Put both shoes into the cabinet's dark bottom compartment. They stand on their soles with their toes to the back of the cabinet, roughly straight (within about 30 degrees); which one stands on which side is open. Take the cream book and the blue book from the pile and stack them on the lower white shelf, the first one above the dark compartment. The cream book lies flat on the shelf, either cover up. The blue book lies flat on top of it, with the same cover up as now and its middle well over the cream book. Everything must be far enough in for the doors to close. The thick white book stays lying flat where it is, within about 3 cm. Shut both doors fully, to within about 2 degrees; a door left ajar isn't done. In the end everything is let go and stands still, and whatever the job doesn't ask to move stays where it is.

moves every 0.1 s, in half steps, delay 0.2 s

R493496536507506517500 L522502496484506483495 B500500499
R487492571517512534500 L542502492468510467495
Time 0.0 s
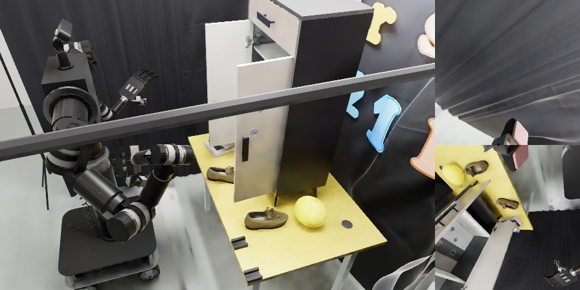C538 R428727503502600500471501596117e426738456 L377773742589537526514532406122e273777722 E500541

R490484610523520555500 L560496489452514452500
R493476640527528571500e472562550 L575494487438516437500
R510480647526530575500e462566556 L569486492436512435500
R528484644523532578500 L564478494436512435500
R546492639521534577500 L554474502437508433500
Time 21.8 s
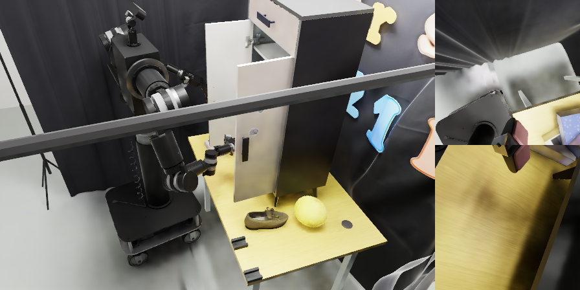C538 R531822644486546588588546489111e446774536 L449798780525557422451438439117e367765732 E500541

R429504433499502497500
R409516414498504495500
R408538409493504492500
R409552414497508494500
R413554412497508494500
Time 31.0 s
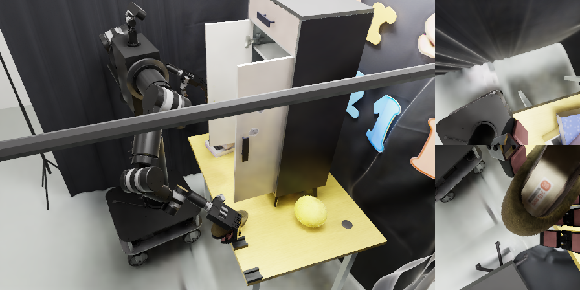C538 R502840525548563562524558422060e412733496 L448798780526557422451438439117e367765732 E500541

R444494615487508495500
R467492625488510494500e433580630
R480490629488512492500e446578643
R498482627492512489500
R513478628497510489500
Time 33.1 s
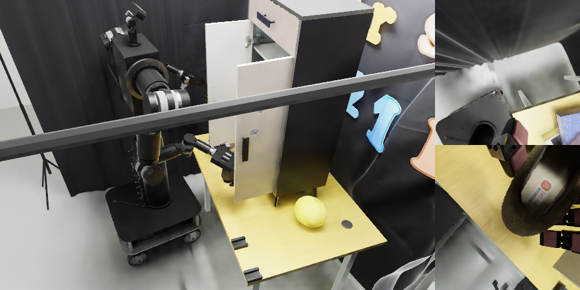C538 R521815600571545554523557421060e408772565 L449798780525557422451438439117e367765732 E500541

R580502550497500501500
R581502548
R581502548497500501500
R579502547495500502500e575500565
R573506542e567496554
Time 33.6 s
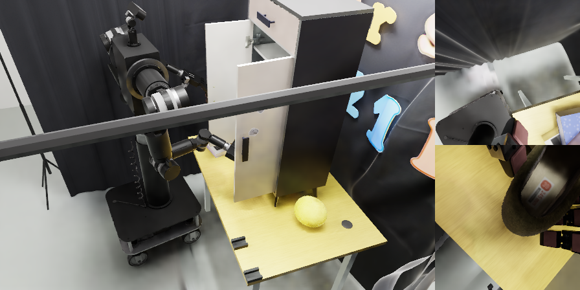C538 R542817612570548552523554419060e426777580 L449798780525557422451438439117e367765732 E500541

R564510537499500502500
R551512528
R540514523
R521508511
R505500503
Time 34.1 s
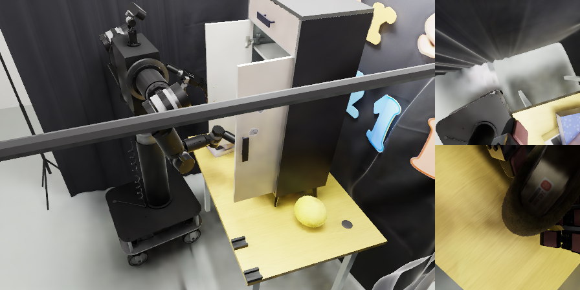C538 R559820622569551551522553418060e442776592 L449798780525557422451438439117e367765732 E500541

hold
hold
R499498502500500500531
R497496505500500500531
R498496508500500500507
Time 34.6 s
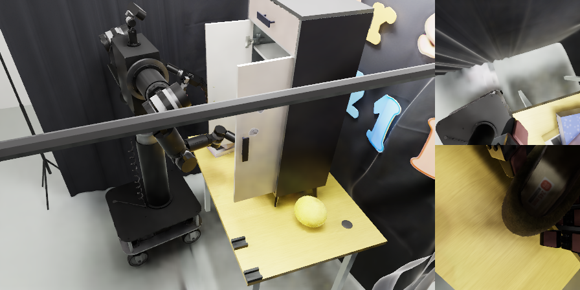C538 R560820624569551551522553418071e445776593 L449798780525557422451438439117e367765732 E500541

R498496508
R498498504
hold
hold
hold
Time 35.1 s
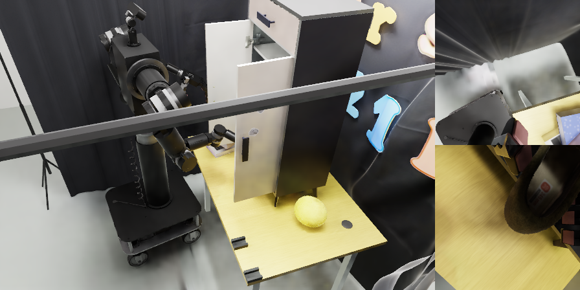C538 R560820625569551551522553418090e445776593 L449798780525557422451438439117e367765732 E500541

hold
R476498485500500500522
R454494472500500500522
R429494454500500500506
R411494442
R402498442498490499500
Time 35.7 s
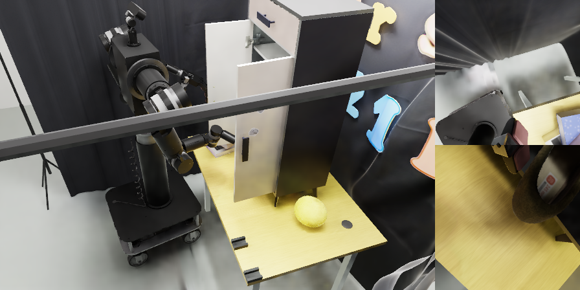C538 R553818621569550552523553418112e438776589 L448798780526557422451438438117e366765732 E500541

R401500444499482497500
R399510447500464496500
R398516453497444494500
R401520452495438493500
R406520455495436493500e499414278
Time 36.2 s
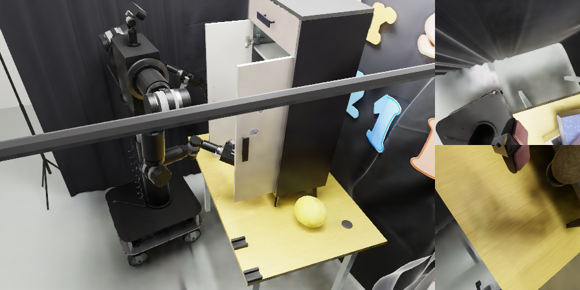C538 R527818608558547567543552426112e414772558 L448798780526557422451438438117e366765732 E500541

R418520457493434492500e547404292
R428520460493434492500
R483512485494440495500
R536506509495448497500
R554500525497474496500
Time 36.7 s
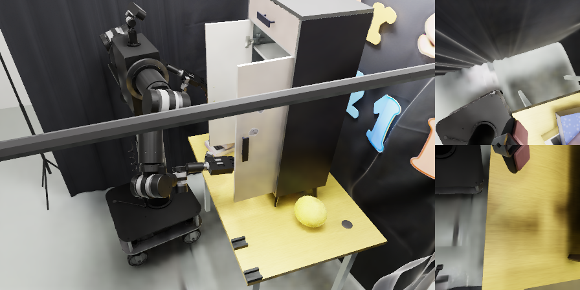C538 R505822599512545589581548465112e421752506 L450798780525557422451438439117e367765732 E500541

R558498532497494496500
R551496542
R550498542
R550498542
R550496542
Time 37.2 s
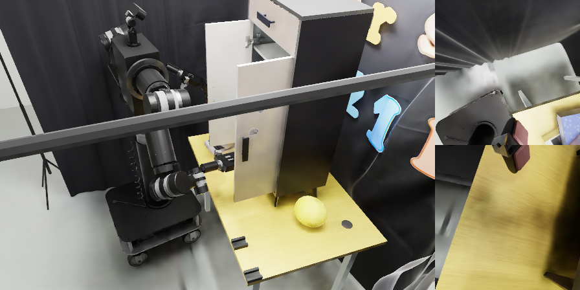C538 R518823608496547588587546480112e440754504 L449798780525557422451438439117e367765732 E500541

R550496542
R550498542
R550498542
R550496542
R528496524
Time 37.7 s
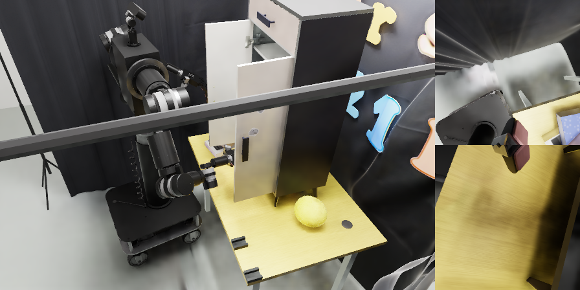C538 R531823619496547588587546480112e444764516 L449798780525557422451438439117e367765732 E500541

R505498507
hold
hold
hold
R477494484500500500482
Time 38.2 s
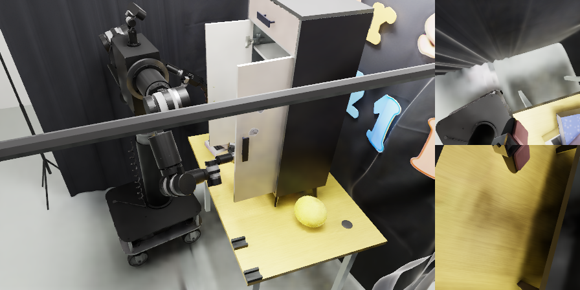C538 R536823624496546589587546480112e444767522 L448798780526557422451438439117e367765732 E500541

R451490468500502500482
R420492454499508506500e416476472
R397492446499512511500
R385500453501520516500
R381506460498526521500
R380506466498526526500e308464596
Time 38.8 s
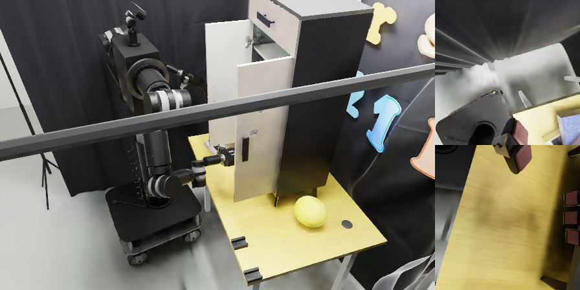C538 R517821613500547588583549473094e426761518 L448798780526557422452438438117e366765732 E500541

R380504466497526528500e344450578
R381502465496526529500
R380502471493518530500
R381502470488512532500
R382500471486510536500
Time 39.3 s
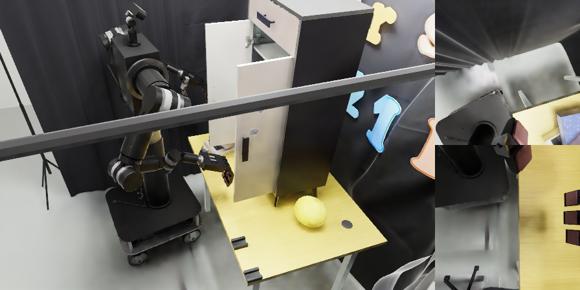C538 R485822602509554584560564452094e388750530 L449798780525557422451438439117e367765732 E500541

R407500479489506530500
R433498486491502522500e484486505
R466498492495500511500e486492509
R493498501
hold
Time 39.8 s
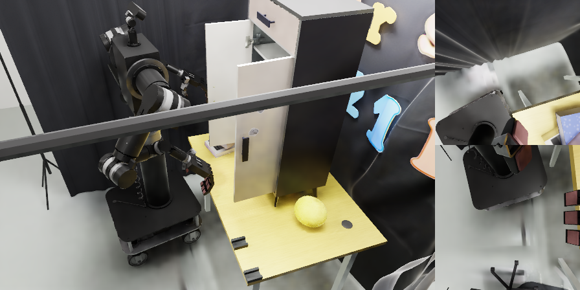C538 R460822595498565576539571441094e380743528 L449798780525557422451438439117e367765732 E500541

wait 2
B502495497
B503491493
B505486490
B507482488
B508480488
B508480486
B508480485
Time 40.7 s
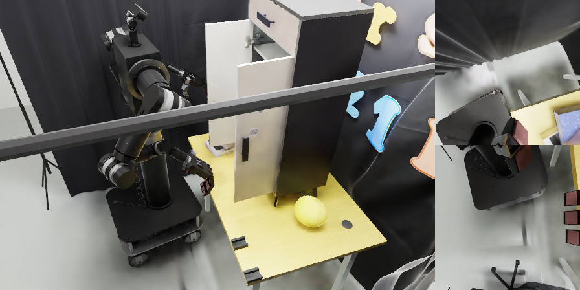C538 R461822592499565576538571441094e381742527 L452798777525557422451438439117e369765730 E500541

B508480485
B508480485
B508480485
B508480485
B508480484
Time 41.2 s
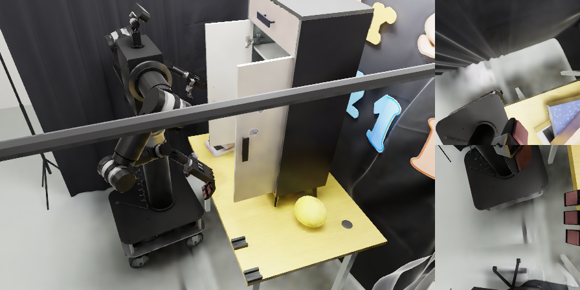C538 R463822586501565576536571439094e381742523 L460798771522557421449438441117e376765726 E500541

B508480484
B508480485
B508479485
B508479484
B508479484
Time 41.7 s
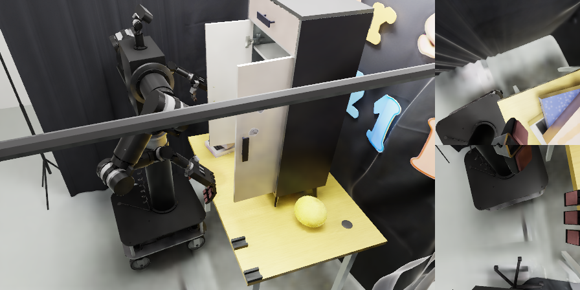C538 R465822579503565576534571438094e381742519 L468798764520557420447438442117e382765722 E500541

B508480485
B508480485
B508480485
B508480485
B508480484
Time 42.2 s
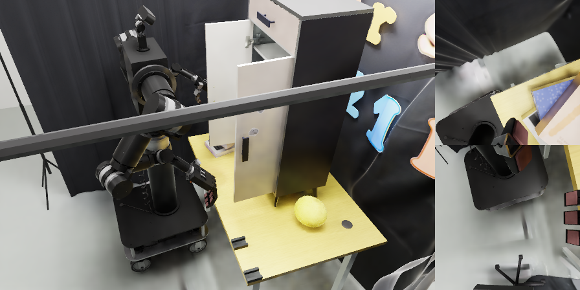C538 R467822572506565576532571437094e381742514 L475798757517557420445438444117e389765718 E500541

B508480484
B508480484
B508480485
B508480485
B508480485
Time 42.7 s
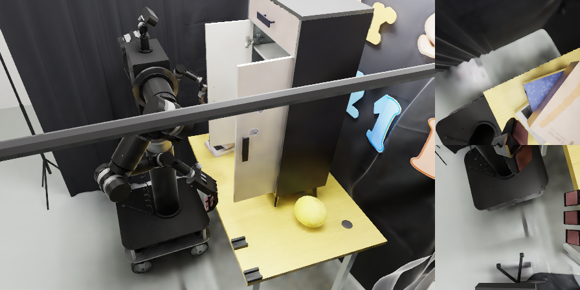C538 R468822565508565576530571436094e381742510 L483798750515557419443438446117e395765713 E500541

B508480485
B508480484
B508480484
B508480484
B508480485
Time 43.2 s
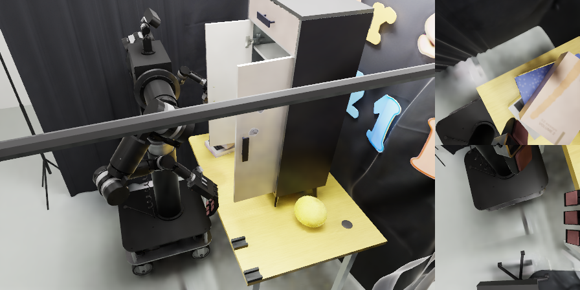C538 R470822558510565576528571435094e381742506 L490798743512557419442438448117e401765709 E500541

B508480485
B508480485
B508480484
B508480484
B508480484
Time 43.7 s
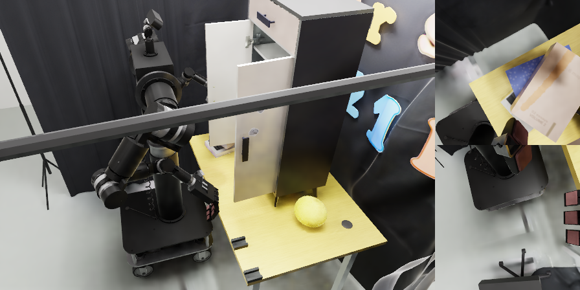C538 R471822551513565575526571435094e380742502 L497798735510557418440438449117e407765704 E500541

B508480484
B508480485
B508480485
B508480485
B507485488
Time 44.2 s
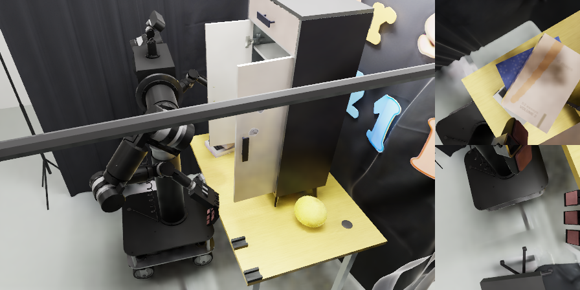C538 R471822544515565575524571434094e379742498 L503798727507557418438438451117e412765699 E500541

B505489492
B504493495
hold
hold
hold
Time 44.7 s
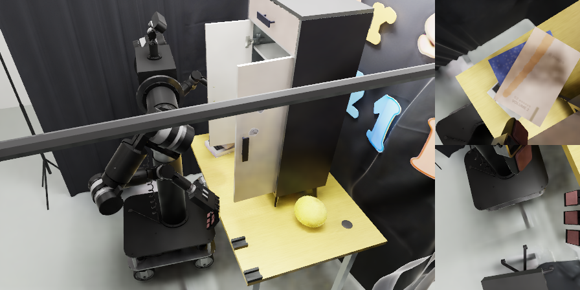C538 R472822539517565574523571433094e379742495 L508798721505557418437438453117e417766696 E500541

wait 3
L513514513498512500500
L527528525497524497500
L539536536497530495500e535534608
L546544541497536495500e542528622
L545546547497536495500
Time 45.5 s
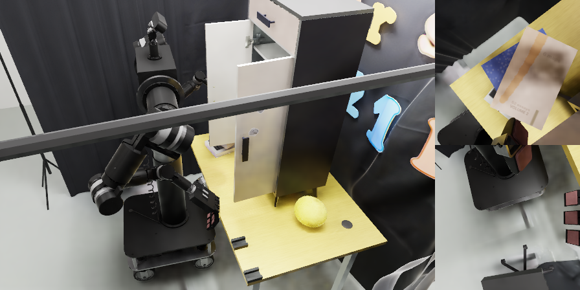C538 R472822539517565574523571433094e379742495 L512802724495556417431438463117e422768705 E500541

L546542543495532497500
L544540539497528497500
L543536536497526495500
L536530533498516498500
L530526529500506498500
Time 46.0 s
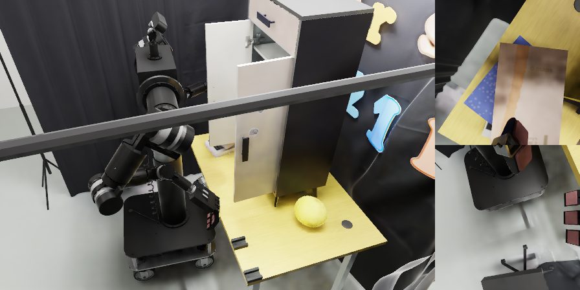C538 R472822539517565574523571433094e379742495 L524815735471554421420441489117e435769731 E500541

L517514514
L503502503
hold
hold
L500528500
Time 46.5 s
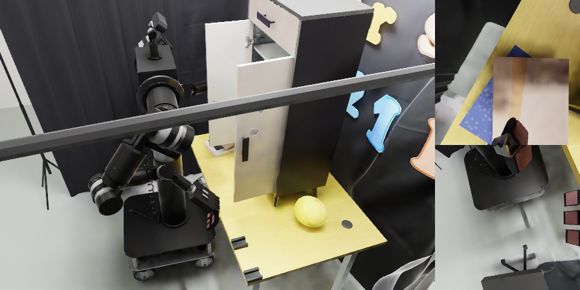C538 R472822539517565574523571433094e379742495 L529820739467555423419442493117e441767740 E500541

L498558502
L496556499
L498548500
L485526511498496502500
L473504520498490502500
L466500523500482500500
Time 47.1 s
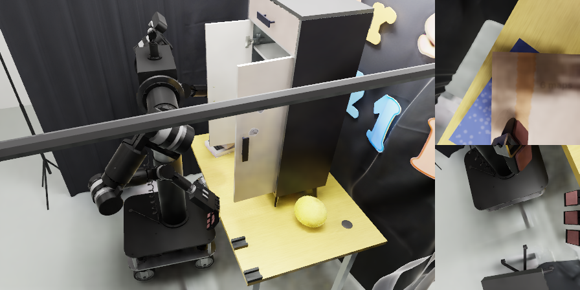C538 R472822539517565574523571433094e379742495 L529832740468554422419442493117e440767741 E500541

L461500520502474500500
L458502515502472500500
L456502513500474500500
L454502513500474500500
L455502511500472500500
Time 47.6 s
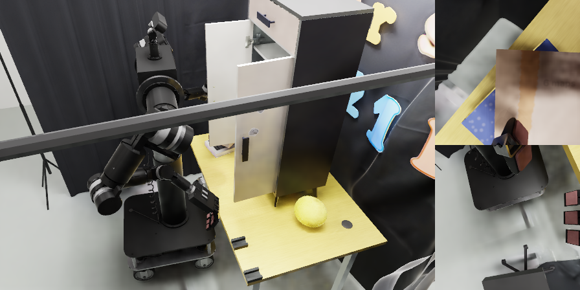C538 R472822538518565574522571433094e378742495 L520832745484554418422442476117e428772732 E500541

L456502507500472500500e456502439
L454502504500474500500e456498437
L455500500498474502500
L455500498500472502500
L453502498500472500500
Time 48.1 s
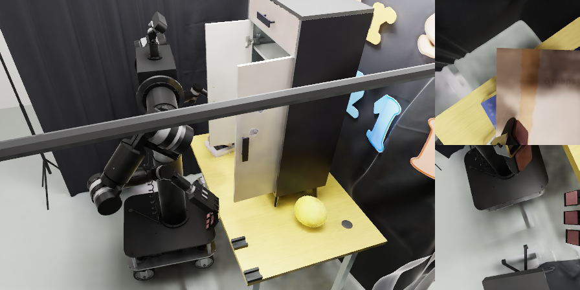C538 R472822538518565574522571433094e378742495 L508832748507554416431442457117e415774717 E500541

L452502494500474500500e438488447
L455500492500474500500e435486451
L453502490500474500500
L454502486500472502500
L456500484498472502500e442470446
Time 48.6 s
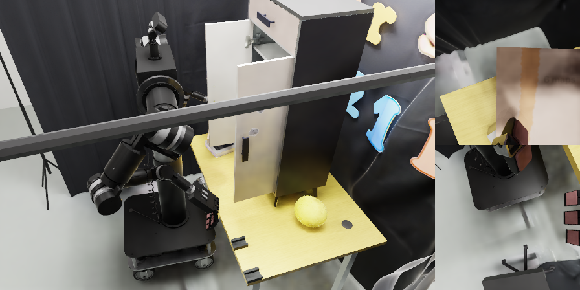C538 R472822538518565574522571433094e378742495 L496831747529555421445442439117e400770702 E500541

L465500484498478500500e437478468
L470502485500484500500
L484500490500492500500
L497500495e489500502
Le490504506
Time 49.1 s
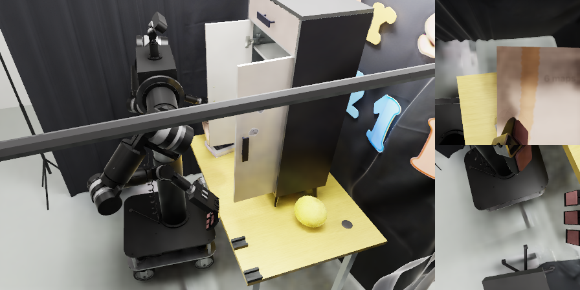C538 R472822538518565574522571433094e378742495 L487831744545554429459442430117e389763689 E500541

hold
hold
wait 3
L506480501
L512460503
L503446507507516497500e466520542
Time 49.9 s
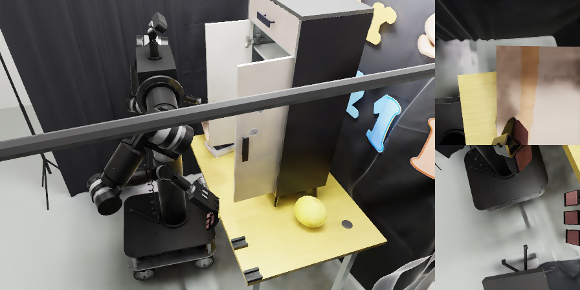C538 R472822538518565574522571433094e378742495 L487830744545554429459442430117e387764691 E500541

L492436508514534493500e440532579
L473464510521548488500
L461490508521554486500
L458498505521556488500
L460500506523556487500
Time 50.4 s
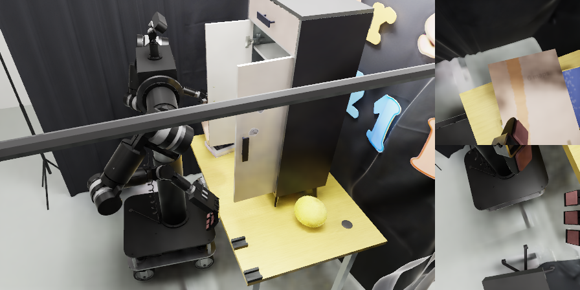C538 R472822538518565574522571433094e378742495 L485818745527560425436453439117e378768706 E500541

L462500506523556487500
L462500506521556488500
L464498506523556489500
L464498506525556489500
L466500507525554489500
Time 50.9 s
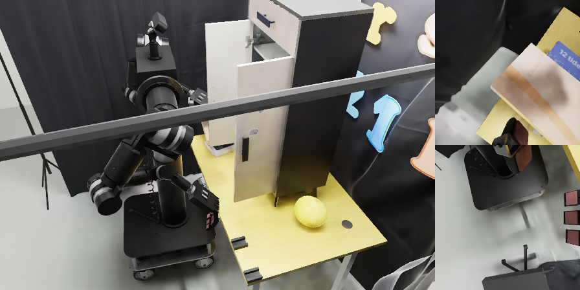C538 R472822538518565574522571433094e378742495 L474818746495575434406474477117e368771730 E500541

L466500505525554489500
L468498505527556490500
L470498506529554490500
L472500506531552488500
L474502505533552489500
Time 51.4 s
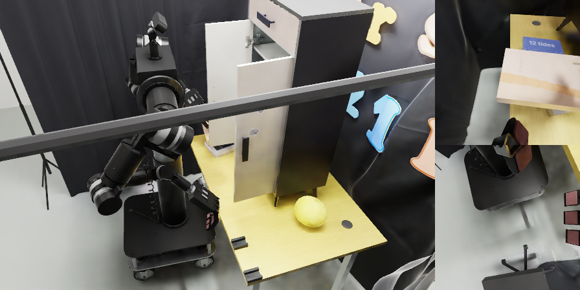C538 R472822538518565574522571433094e378742495 L465817747476590464404485525117e367770751 E500541

L483504504539548490500
L489504504543544489500e502494527
L491504502545540489500e500496518
L495504503547538490500
L495504503549538490500
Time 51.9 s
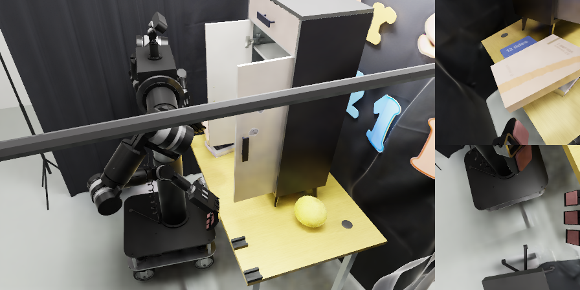C538 R472822538518565574522571433094e378742495 L460818748480597512423477560117e367767763 E500541

L496504501551536491500
L496506501554534489500
L496506501554532489500
L496506501553532491500
L498506502554532489500
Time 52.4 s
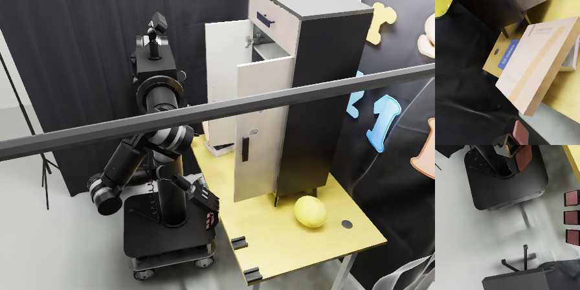C538 R472822538518565574522571433094e378742495 L458820749502579561443451566117e366766768 E500541

L498506500543524491500e489506483
L498504498532518495500e490506479
L498502498515508497500
hold
hold
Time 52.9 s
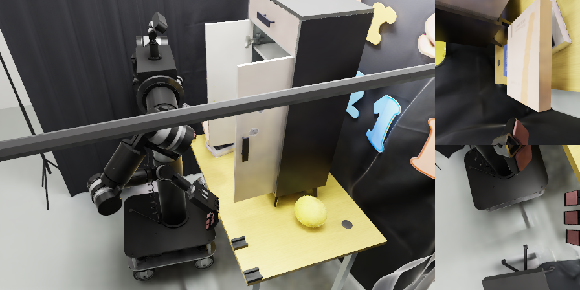C538 R472822538518565574522571433094e378742495 L458821749524548584452430553117e365767766 E500541

hold
L506516501500500500460
L514532503500500500460
L522548503
L528560504
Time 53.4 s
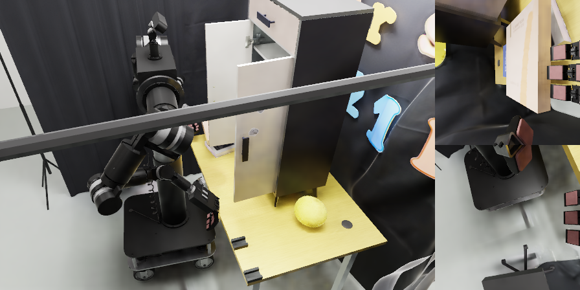C538 R472822538518565574522571433094e378742495 L459824749524548584452430553076e365767766 E500541

L536548506
L541536507
L543522508e531516482
L545508508e533516483
L545504510
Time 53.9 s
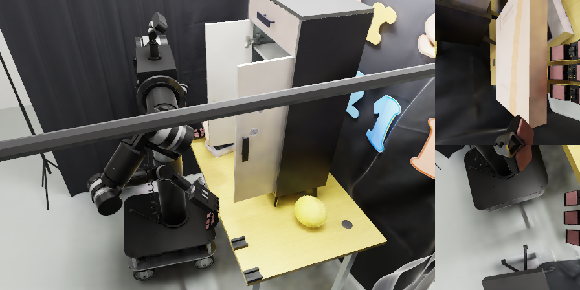C538 R472822538518565574522571433094e378742495 L468836751524548584452430553077e372771763 E500541

L545502510
L526500504
L506500501
hold
hold
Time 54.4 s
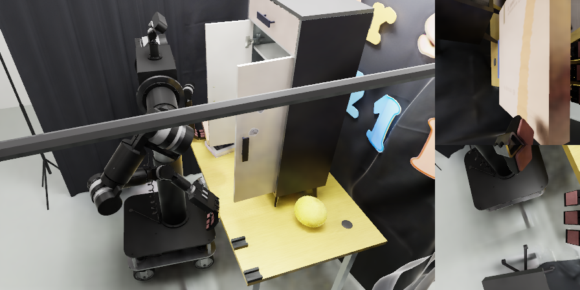C538 R472822538518565574522571433094e378742495 L478837753524548584452430553077e379773761 E500541

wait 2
L500500500500502500495
L500500500500502500495
L500500500500500500489
L500500500500500500495
L500500498500500500489
L500500498500500500489
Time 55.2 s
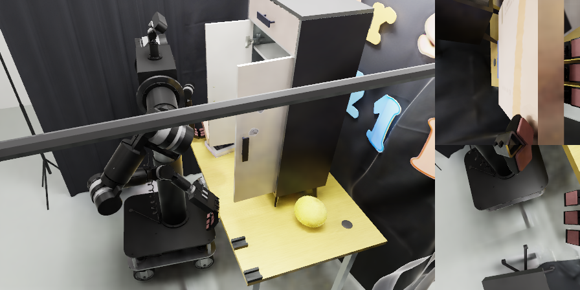C538 R472822538518565574522571433094e378742495 L478837753524548584453430554062e379773762 E500541

L500500500500500500495
L500500500500500500489
hold
hold
hold
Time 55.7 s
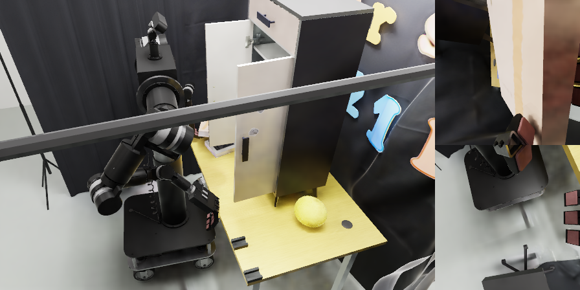C538 R472822538518565574522571433094e378742495 L478837753524548584453430554043e379773761 E500541

hold
hold
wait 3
L488486497507500497500
L477474495514500493500
L452474485514500493500
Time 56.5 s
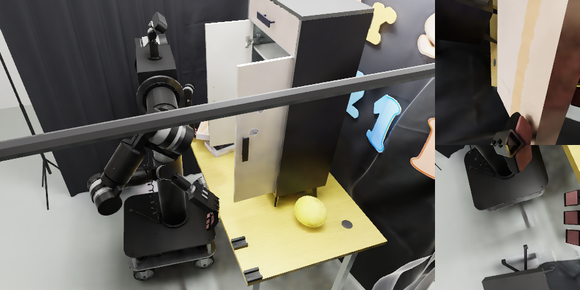C538 R472822538518565574522571433094e378742495 L477836753524547585452430553042e378773761 E500541

L427476480514498493500
L414488473509496496500
L407500467502494500500
L407500467500488502500e420470456
L407496465500486502500e422468444
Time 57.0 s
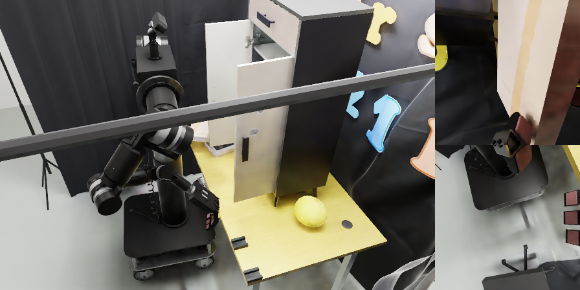C538 R472822538518565574522571433094e378742495 L460831748524536590446427543042e363769757 E500541

L409490460498480502500
L411486458500476500500
L432488465500480500500
L449490470498482502500
L475494484500490500500e478484462
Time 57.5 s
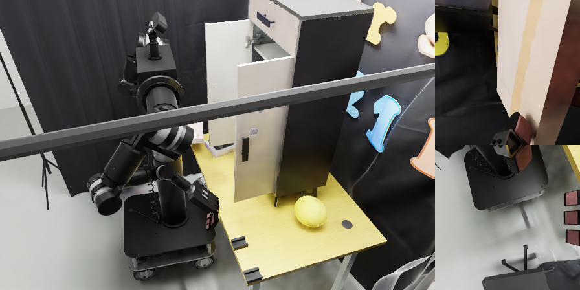C538 R472822538518565574522571433094e378742495 L436828739507536593439427532042e346761744 E500541

L495498495e488492481
hold
hold
hold
B499495499
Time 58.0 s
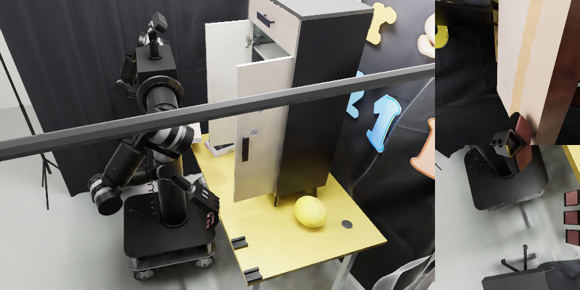C538 R472822538517565574522571433094e379742494 L431827736501536593437427529042e341759737 E500541

B498491498
B497486497
B496482497
B495480497
B495479497
B495479497
B495479497
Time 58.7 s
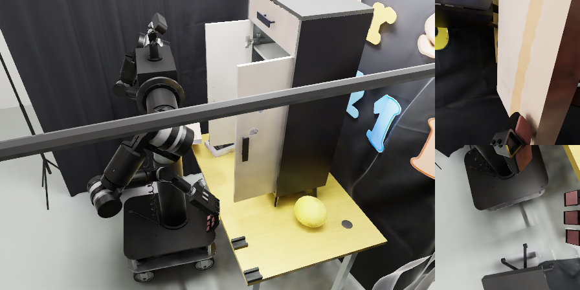C538 R472822534517565574522571433094e379742491 L431827732501536593438427529042e342759734 E500541

B495479497
B495479496
B494479496
B494479496
B494479496
